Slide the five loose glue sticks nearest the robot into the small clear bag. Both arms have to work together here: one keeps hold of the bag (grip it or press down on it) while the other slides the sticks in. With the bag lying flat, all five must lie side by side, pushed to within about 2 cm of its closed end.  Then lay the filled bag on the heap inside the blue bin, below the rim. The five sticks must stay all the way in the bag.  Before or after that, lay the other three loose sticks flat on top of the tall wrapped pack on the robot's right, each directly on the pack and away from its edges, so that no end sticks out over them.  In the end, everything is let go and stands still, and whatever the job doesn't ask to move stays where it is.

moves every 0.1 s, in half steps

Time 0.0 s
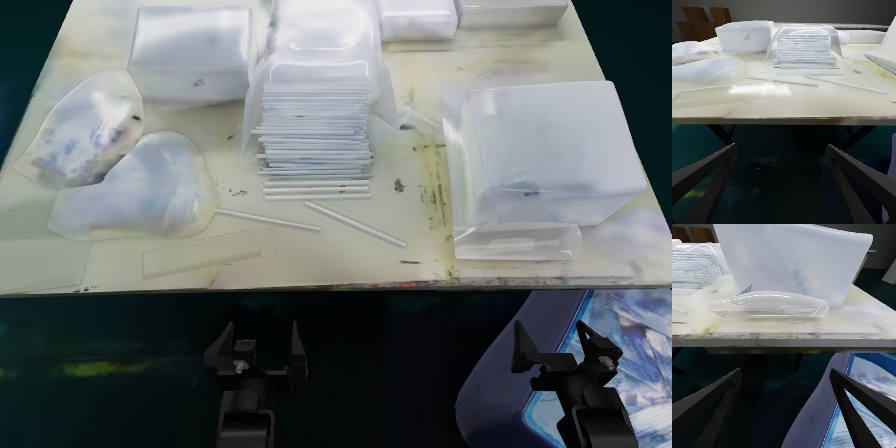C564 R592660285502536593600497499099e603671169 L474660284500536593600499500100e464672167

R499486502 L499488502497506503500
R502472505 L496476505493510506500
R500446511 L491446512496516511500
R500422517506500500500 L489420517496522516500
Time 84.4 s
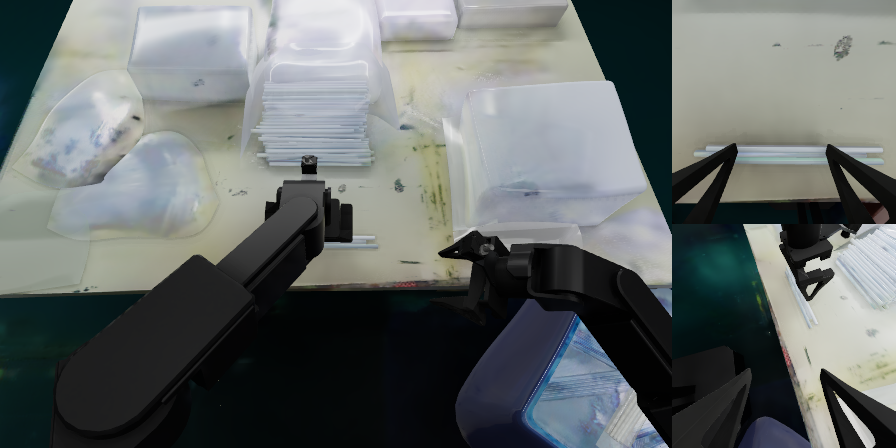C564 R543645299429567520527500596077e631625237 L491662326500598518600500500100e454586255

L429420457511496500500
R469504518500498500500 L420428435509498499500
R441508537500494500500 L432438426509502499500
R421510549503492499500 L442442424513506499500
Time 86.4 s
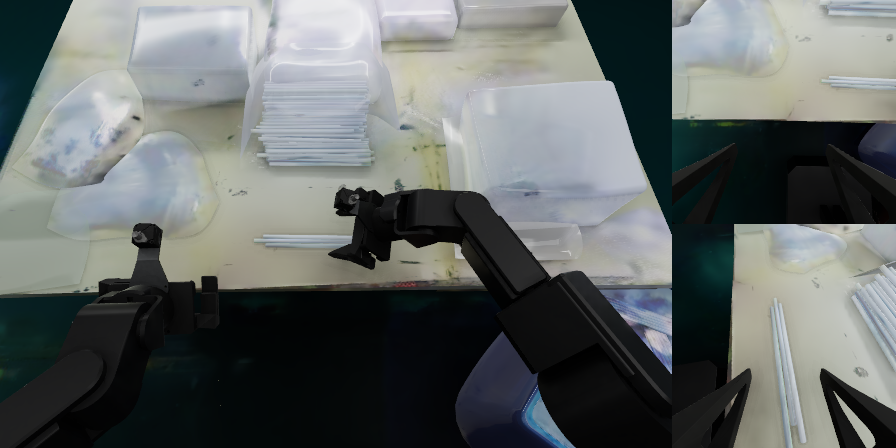C564 R504656322427567513516498599077e584608259 L446641293498587549600500503100e403575213

R512508502
R510506502
R506504500
hold
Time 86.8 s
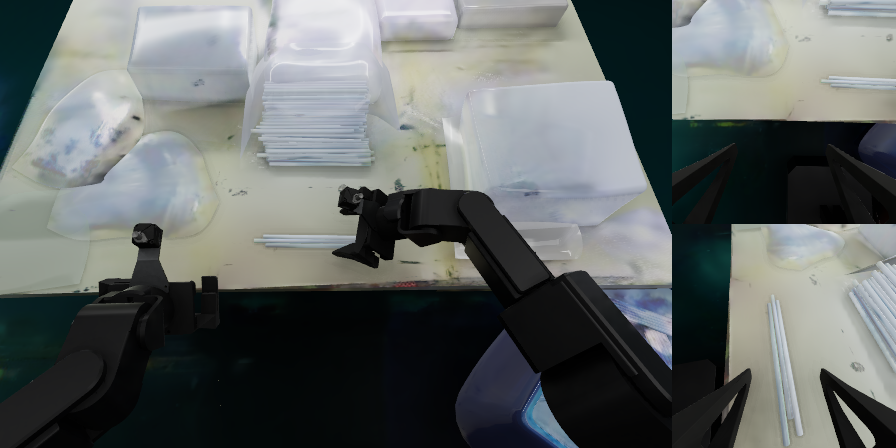C564 R505656323427567514517498599077e585608259 L446641293498587549600500503100e403575213

hold
R496500499
hold
R494516498498500499486
R493532497498502499486
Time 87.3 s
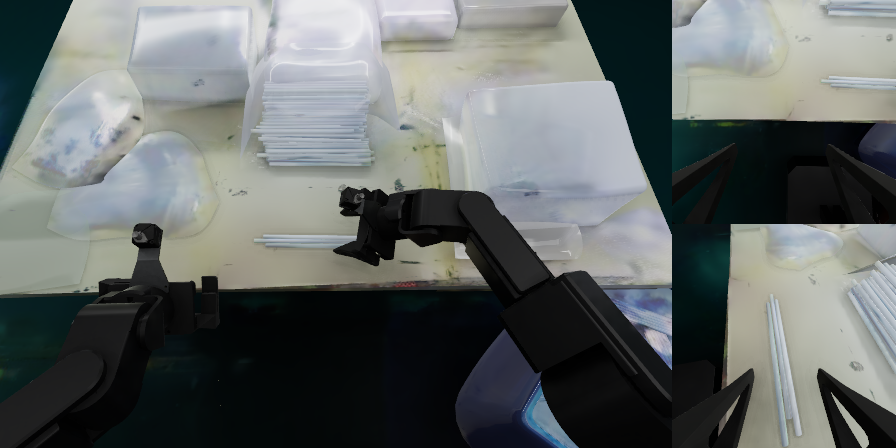C564 R506657324427567515517497598067e584608259 L446641293498587549600500503100e403575213

R494542498498502499483
R484540492498500499491
R485536490496498499492
R487526490
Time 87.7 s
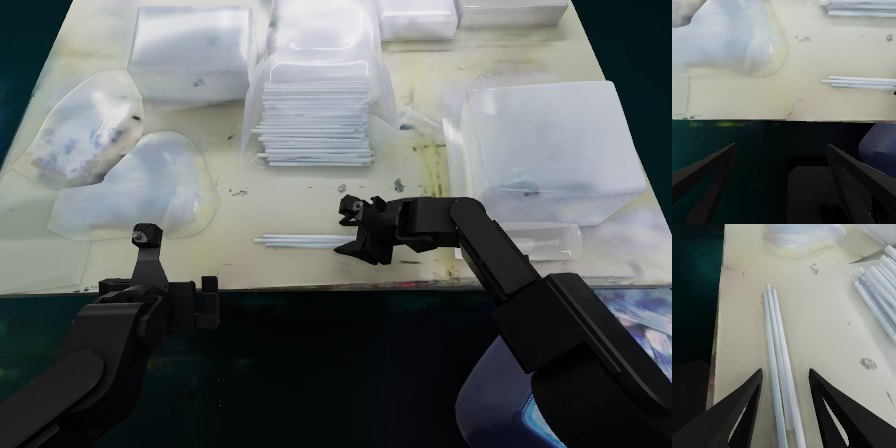C564 R506664324427567515518497598051e581608259 L446641293498587549600500503100e403575213

R493520495499500497495
R493514497
R491504496500498500484
R491504495498498499486
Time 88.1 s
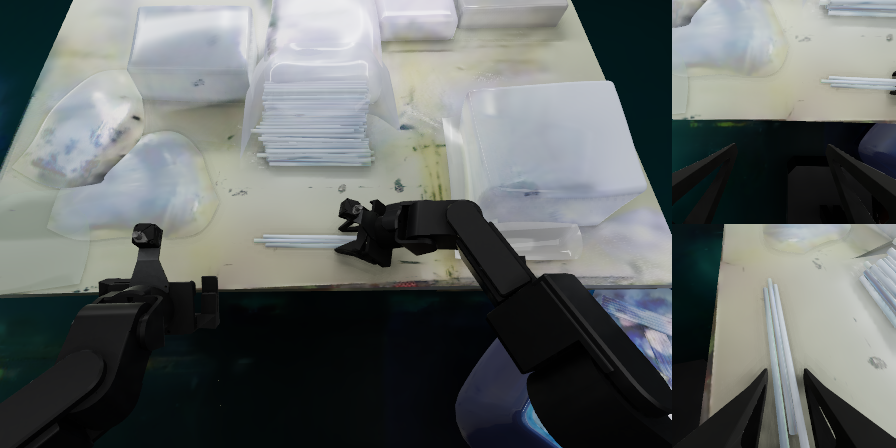C564 R505665323427566514517498599036e580607259 L446641293498587549600500503100e403575213

R493502497498500499484
R494504500499502497492
R494502500500502500495
R494502498
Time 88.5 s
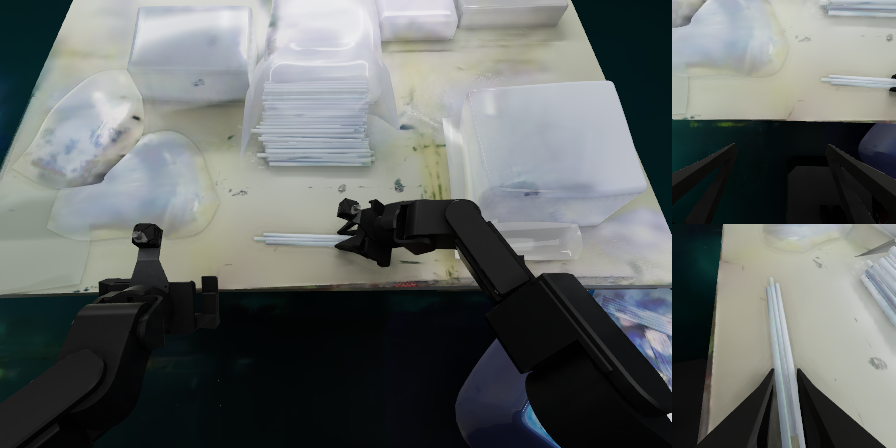C564 R505665324427567514517498598025e579607259 L446641293498587549600500503100e403575213

R493502495
R491504495
R491504495499500502491
R492504493497500501491
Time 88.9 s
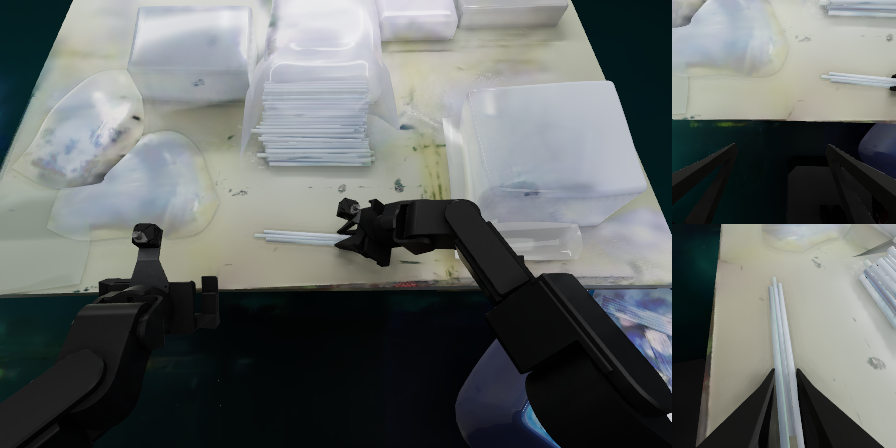C564 R505665324428568515518497598023e580607259 L446641293498587549600500503100e403575213

R492504493497498501493
R492504493499498502493
R498504499500500500494
R504484495500500500504
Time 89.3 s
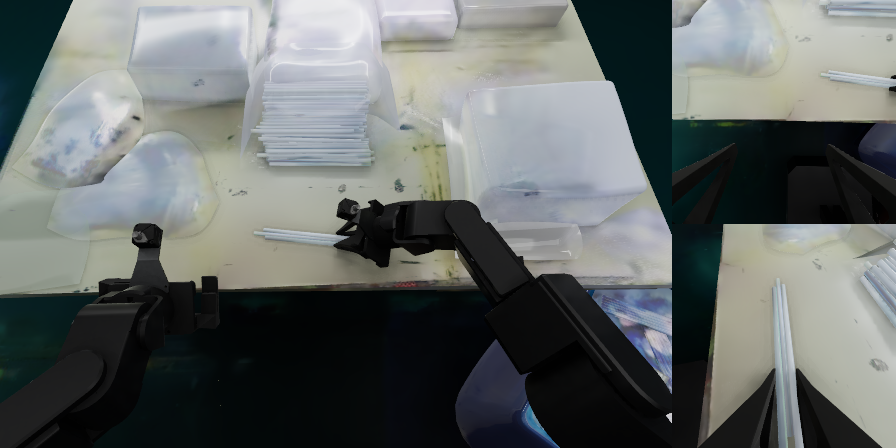C564 R505665323428568514518498598022e581608259 L446641293498587549600500503100e403575213

R511466494
R517446489
R526432499503502503500
R533402492507520505500
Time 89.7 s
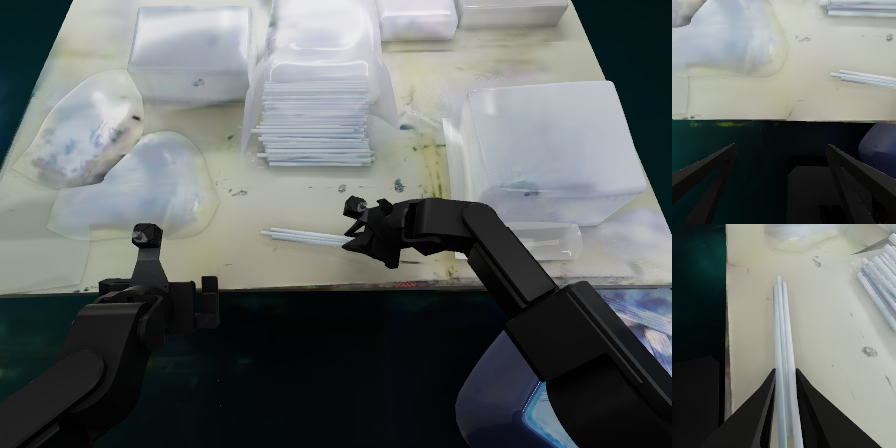C564 R509659322431570516523500597022e590614256 L446641293498587549600500503100e403575213

R541384477508534507500
R553378452507536509500
R559366448510540508500
R560354457512540507500
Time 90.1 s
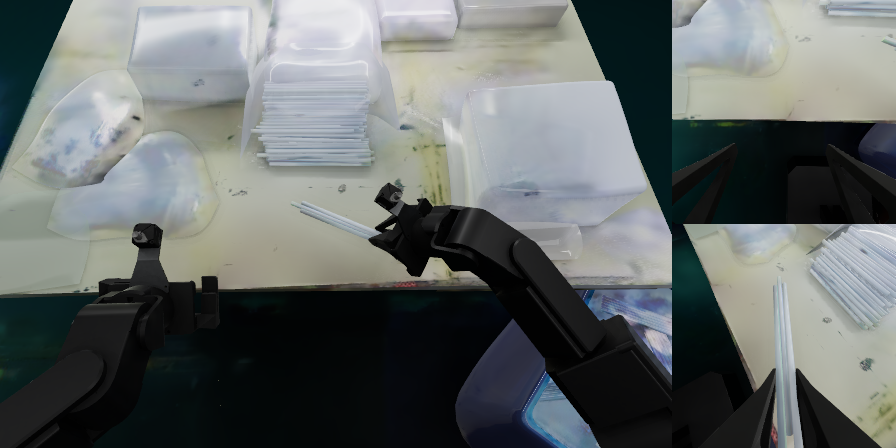C564 R522644317440572536552501585021e606625249 L446641293498587549600500503100e403575213

R559356463514538508500
R560380483515542506500
R567408498512550502500
R570426508507554503500
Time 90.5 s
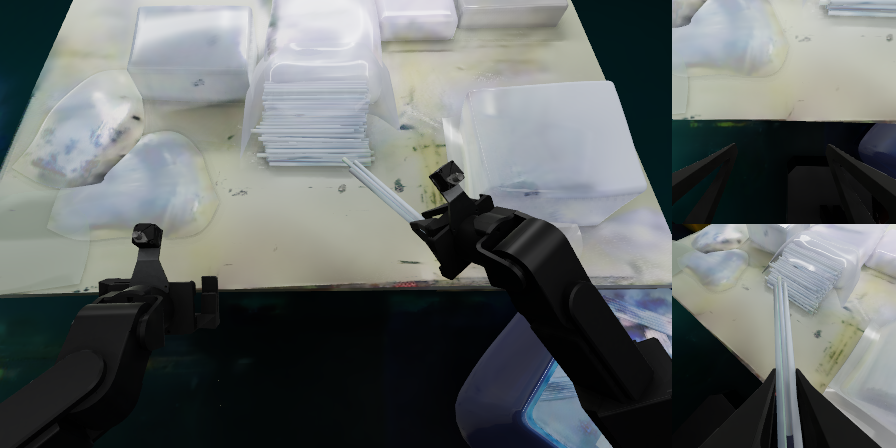C564 R536625315457569558580499560021e612628245 L446641293498587549600500503100e403575213

R573432518507558503500
R575436527508560501500
R571436532506560500500e502446529
R566430539508560501500e498428538
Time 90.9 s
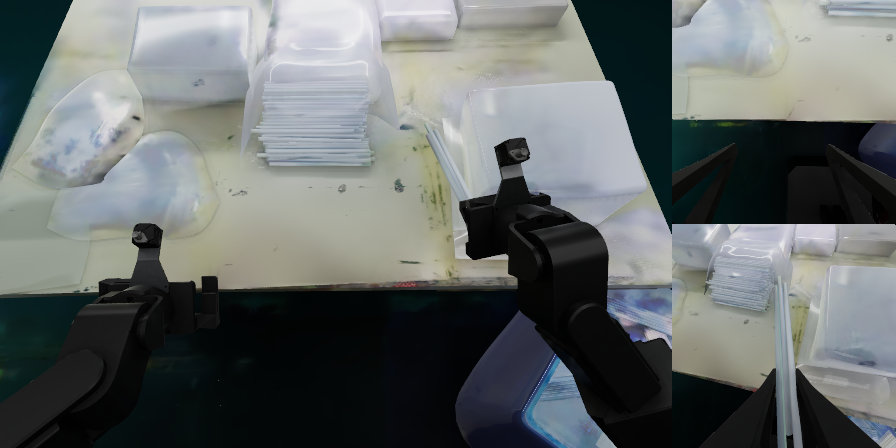C564 R552618319487569571598500518021e612623247 L446641293498587549600500503100e403575213

R570430547511560494500
R580456553503564497500
R583472556501562492500e518318548
R607462572507564481500
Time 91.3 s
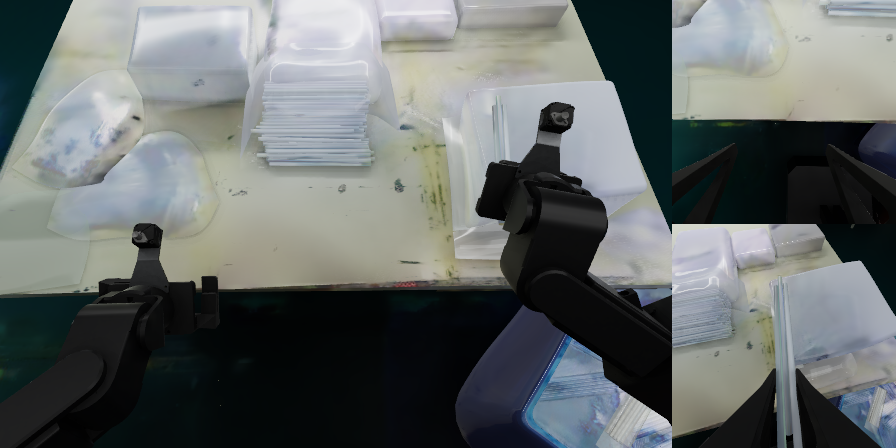C564 R565612327518568571597500475021e612600256 L446641293498587549600500503100e403575213

R604472575504562491500
R591506574500562496500
R574512574500560496500
R565506566501554496500e410470523
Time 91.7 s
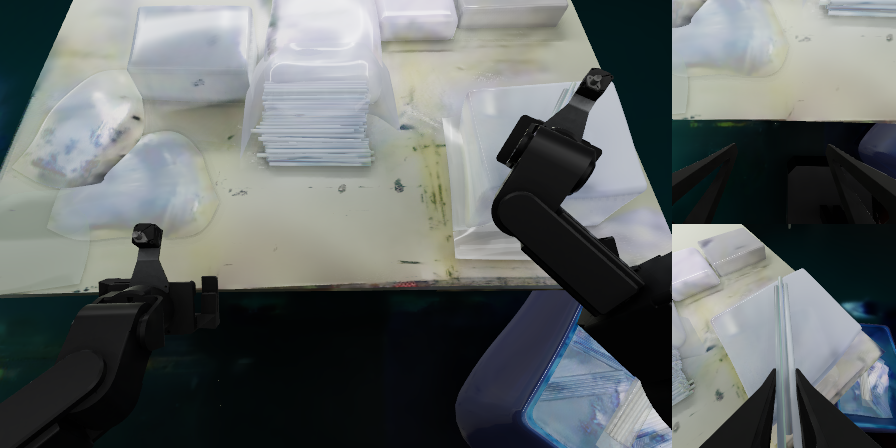C564 R581616341546568558580497440021e602593260 L446641293498587549600500503100e403575213

R562502556502548501500e409470518
R553508540503534499500
R534526522499522504500
R518516509499510502500
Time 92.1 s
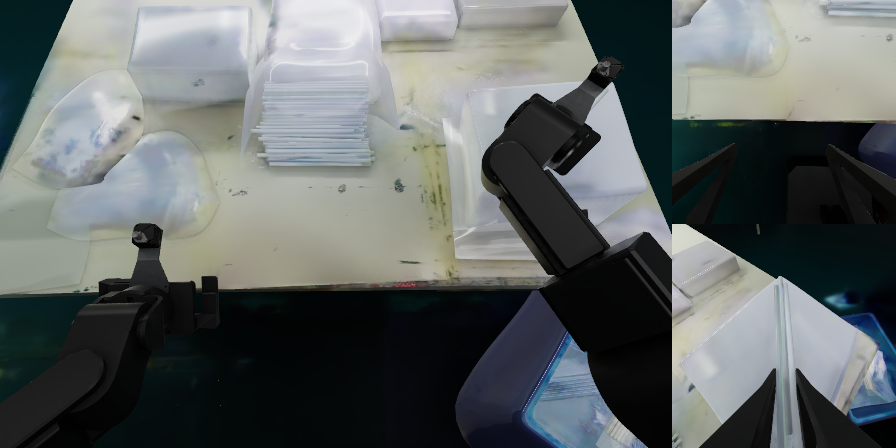C564 R589619348557566549566498425021e590592262 L446641293498587549600500503100e403575213

R507502503497506503500
R501494503
R499490504
R497486503
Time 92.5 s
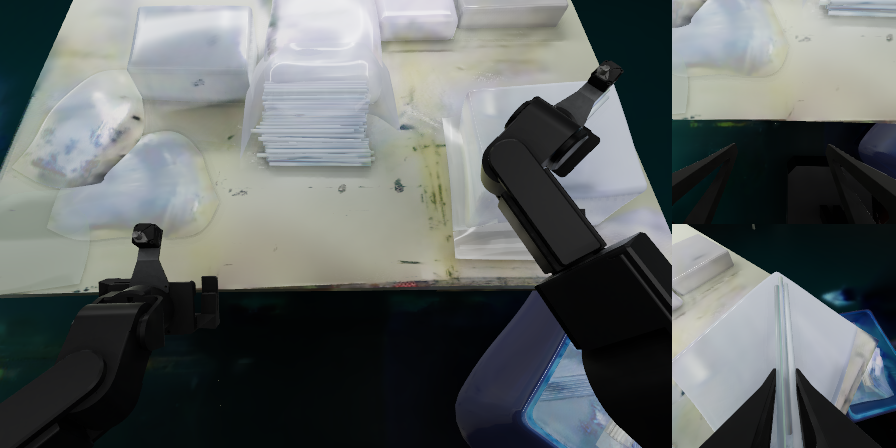C564 R590621348558567547565497424021e589592262 L446641293498587549600500503100e403575213

R497486503
R499488504
R499488504
R499488504
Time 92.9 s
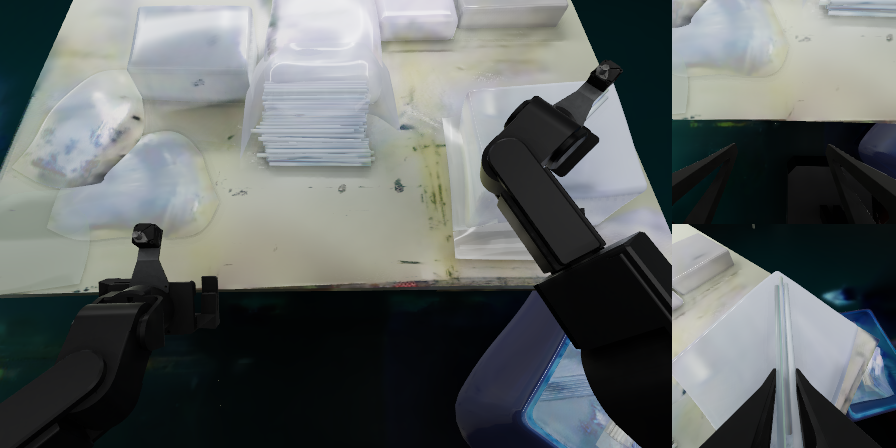C564 R590620348557567547565497424021e589592262 L446641293498587549600500503100e403575213

R499490502
R502496501
hold
hold
R499506504
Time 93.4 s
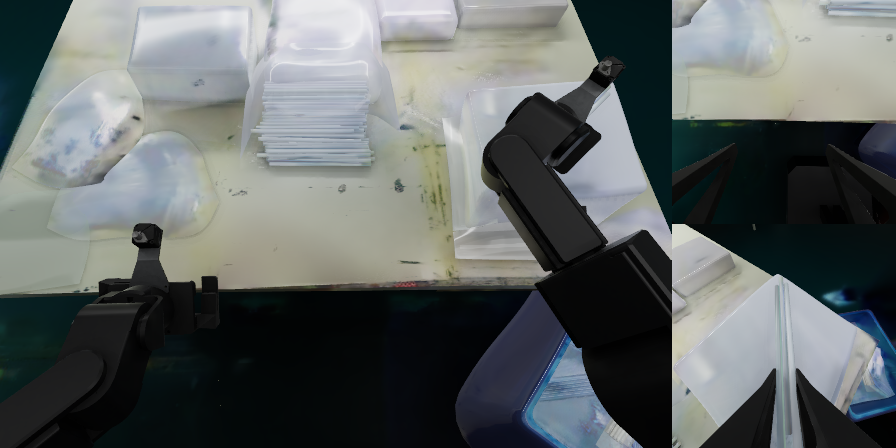C564 R590619348557567547565498424021e588591262 L446641293498587549600500503100e403575213

R495510507499498502500
R492514503496498505500
R492512505
R495514507497498503500
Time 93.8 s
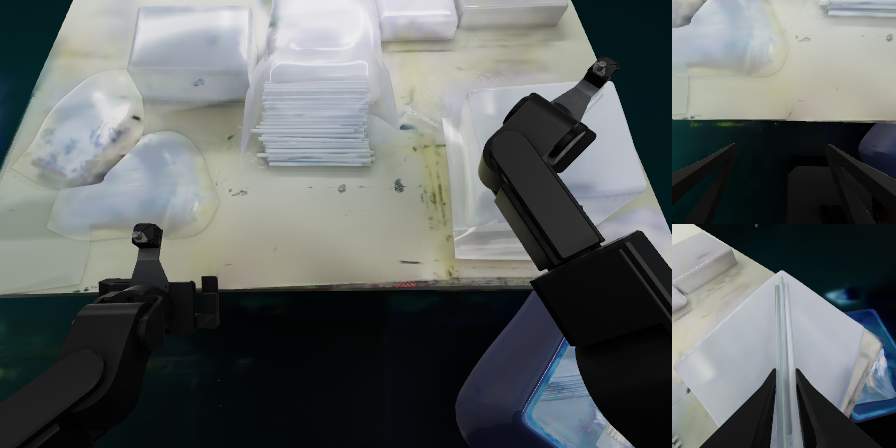C564 R589621350555569547566498425021e587591262 L446641293498587549600500503100e403575213

R492512503496498505500
R497508503
R499510502
R497510501
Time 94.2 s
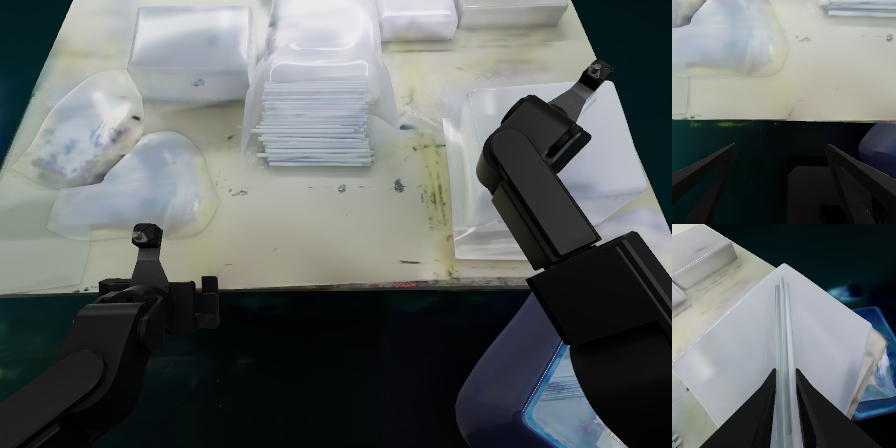C564 R588623350554570547567498426021e585592262 L446641293498587549600500503100e403575213

R497512501
R498518499
R499518497
R499522497
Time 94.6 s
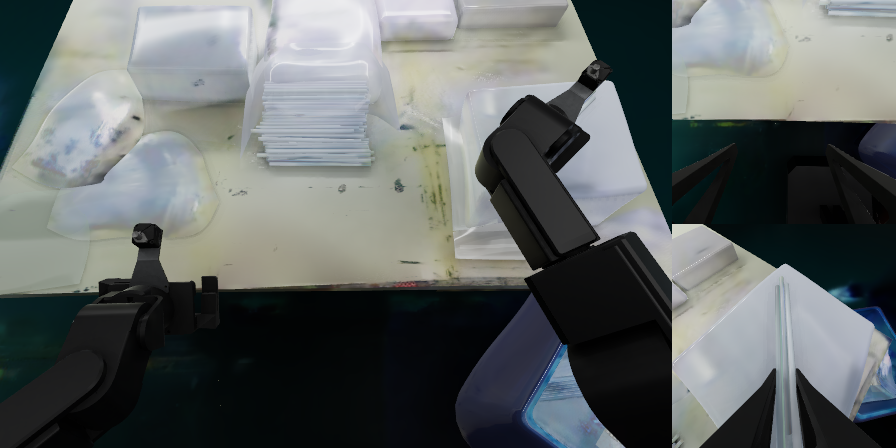C564 R589623351554569548567499426021e585592262 L446641293498587549600500503100e403575213

R499524497
R498528495
R496532494
R497534497
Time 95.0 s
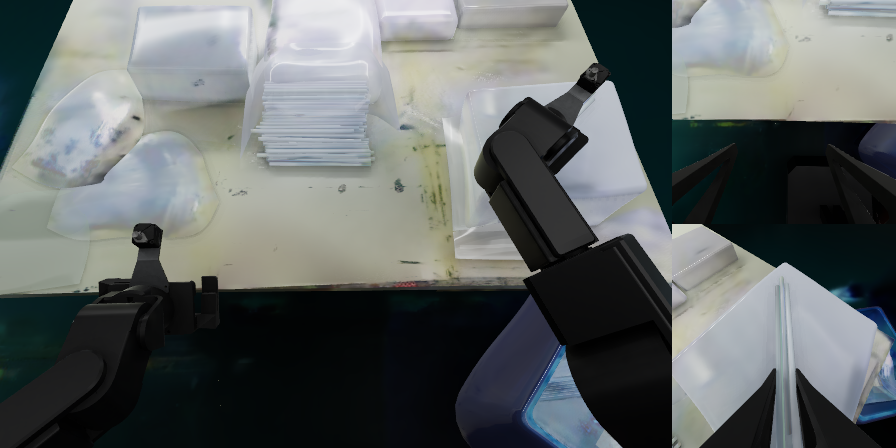C564 R589625351554569548567500426021e585593262 L446641293498587549600500503100e403575213

R495530496
R496532494
R500534496
R498532493
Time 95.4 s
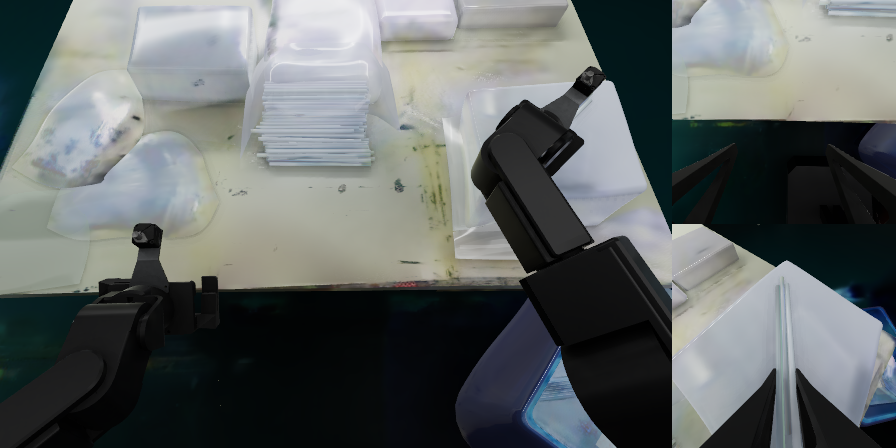C564 R588626352554568549567500426021e584594262 L446641293498587549600500503100e403575213

R500500500500500500500
R500500500
hold
R501506498
R501506498500500500514
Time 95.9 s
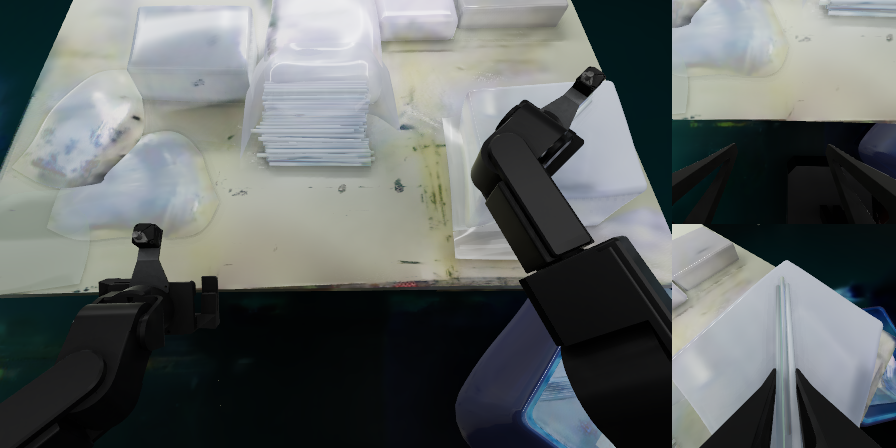C564 R588626352554568549567500425023e584594262 L446641293498587549600500503100e403575213

R501506498500500500506
hold
hold
R503504499
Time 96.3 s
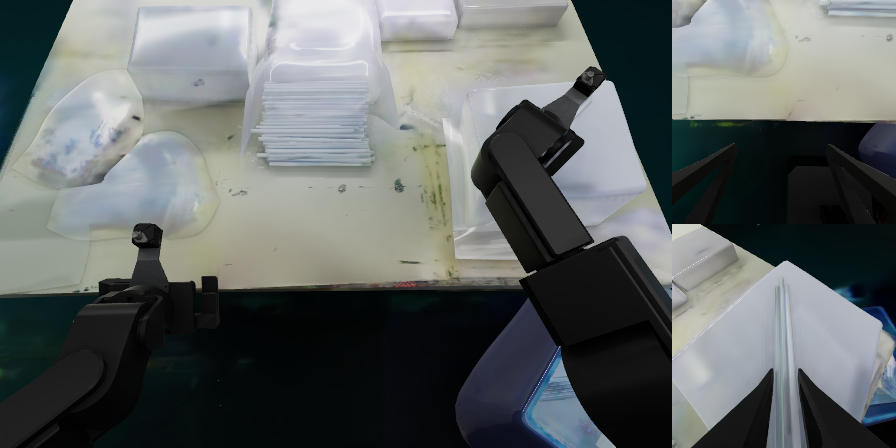C564 R588626352554568549567500425027e584594262 L446641293498587549600500503100e403575213

R500504500
R498504499
R501504498498500499511
R501504498498500499511
R500504500498500499508
hold
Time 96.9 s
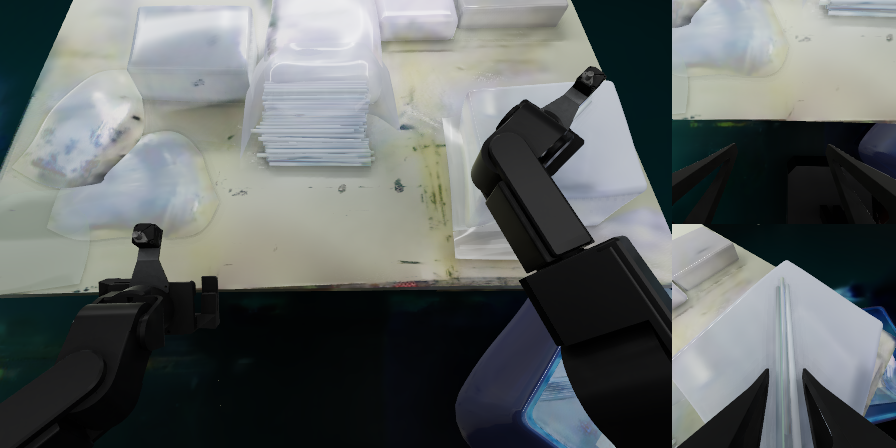C564 R588626352554569549567500426037e584594262 L446641293498587549600500503100e403575213

hold
hold
hold
R499488497
R497474497
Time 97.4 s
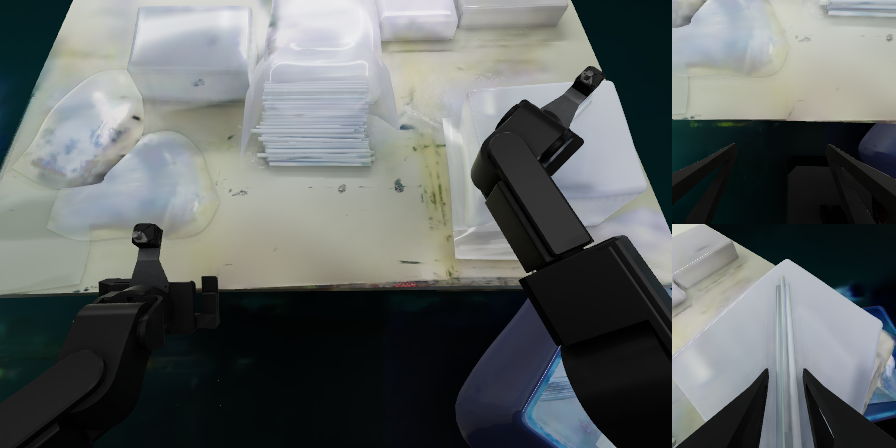C564 R588626351554570548567499426038e585593262 L446641293498587549600500503100e403575213

R498462495503496499507
R500450494505494498507
R502434484516472493509
R504430467519452490506
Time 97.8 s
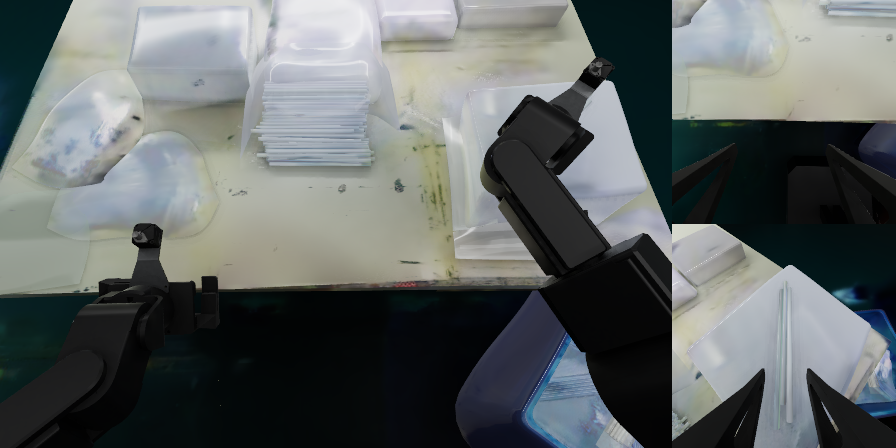C564 R587619348550569553573500431048e593593261 L446641293498587549600500503100e403575213

R499432452521438489509
R487430439521430489506
R476422430522426487508
R476418424523426490506
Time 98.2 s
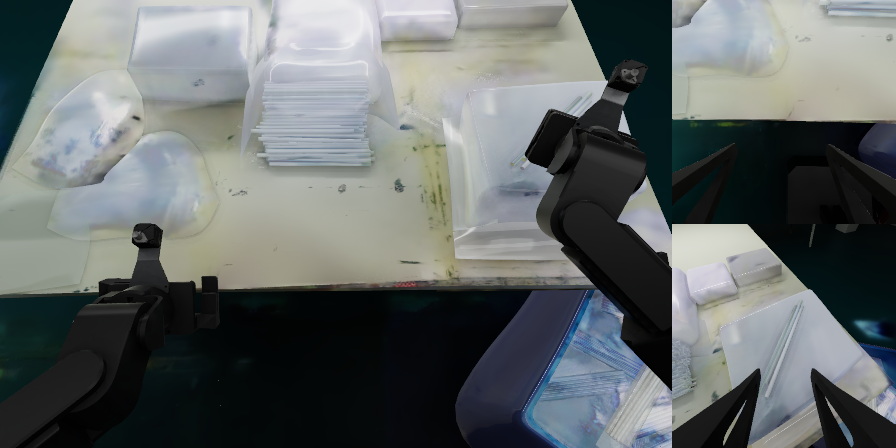C564 R586610340530560574593499464058e617598255 L446641293498587549600500503100e403575213

R486444443517452496500
R495468468511482500500
R486486492504494501500
R487492495
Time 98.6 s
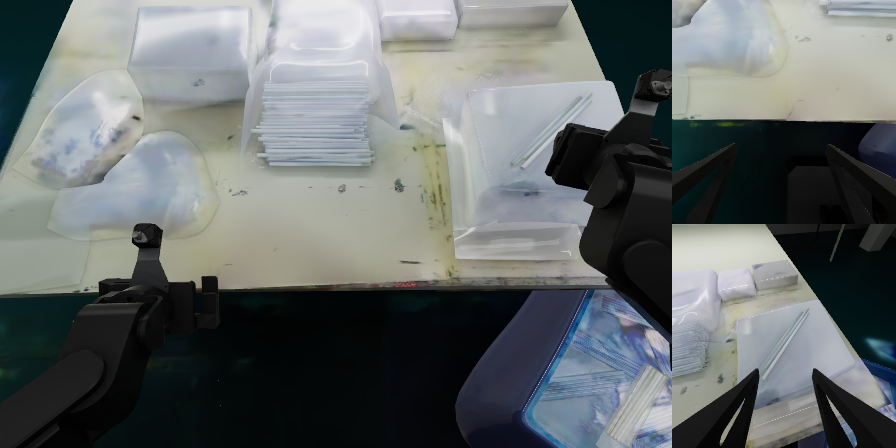C564 R587605335521556580597499475059e627599250 L446641293498587549600500503100e403575213

R489492496
R489494496
R489492496
R491494496
R494496498
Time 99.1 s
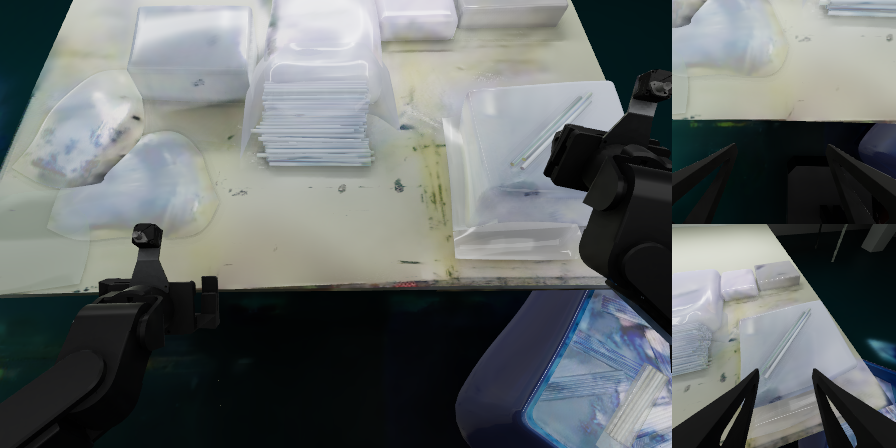C564 R586604335520556581597500477059e627599250 L446641293498587549600500503100e403575213

R496496499
R498498499
hold
hold
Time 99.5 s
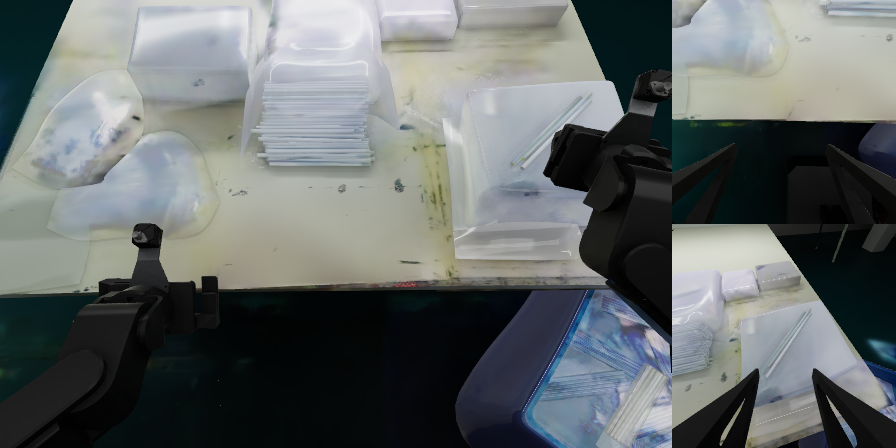C564 R586604335519556581597500477059e627599250 L446641293498587549600500503100e403575213

hold
hold
hold
hold
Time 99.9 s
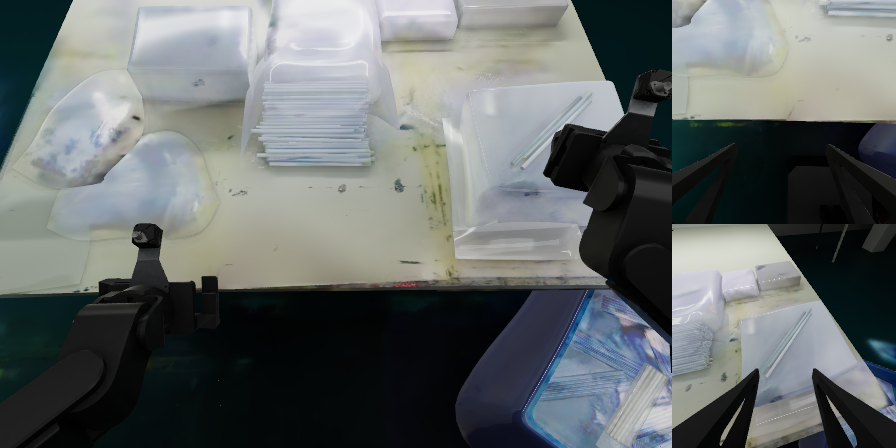C564 R586604335519556581597500477059e627599250 L446641293498587549600500503100e403575213

hold
hold
hold
hold
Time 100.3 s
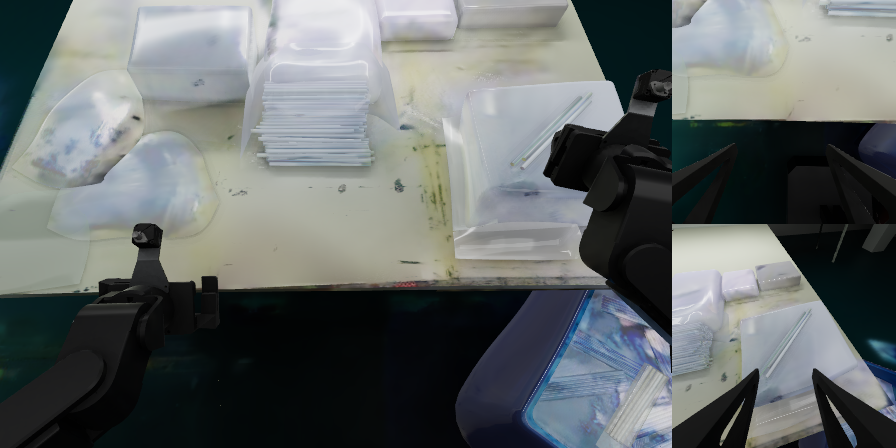C564 R586604335519556581597500477059e627599250 L446641293498587549600500503100e403575213

done
